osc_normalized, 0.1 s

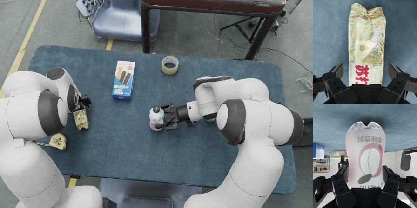R 426 -16 81, -20 94 -29, -98 -21 0, 60. L 468 380 34, 0 0 -100, -42 91 0, 82. Camera -22 -35 1162, 44 2 -90, 8 -100 1

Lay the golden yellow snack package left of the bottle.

[0.000, 0.000, 0.000, 0.000, 0.000, 0.000, 0.51, -0.003, 0.000, -0.002, 0.000, 0.000, 0.000, -0.92]
